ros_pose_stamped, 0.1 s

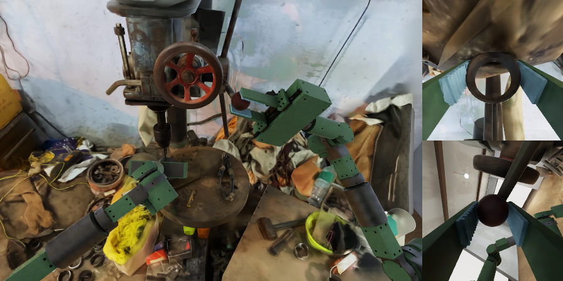R 489 128 698, -6 94 35, 25 35 -90, 37. L 654 305 353, 70 -8 -71, 12 99 0, 60. Camera 110 236 918, 77 -11 -63, -10 -99 4
right_pose: {position: {x: 0.4886, y: 0.1279, z: 0.6978}, orientation: {x: -0.564, y: -0.099, z: -0.087, w: 0.816}}
right_gripper: {position: 0.0372}
left_pose: {position: {x: 0.6538, y: 0.3048, z: 0.3528}, orientation: {x: 0.054, y: 0.923, z: -0.021, w: 0.380}}
left_gripper: {position: 0.0600}

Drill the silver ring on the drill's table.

right_pose: {position: {x: 0.5031, y: 0.1260, z: 0.7458}, orientation: {x: -0.559, y: 0.007, z: -0.018, w: 0.829}}
right_gripper: {position: 0.0255}
left_pose: {position: {x: 0.6531, y: 0.3031, z: 0.3507}, orientation: {x: 0.055, y: 0.924, z: -0.022, w: 0.377}}
left_gripper: {position: 0.0193}
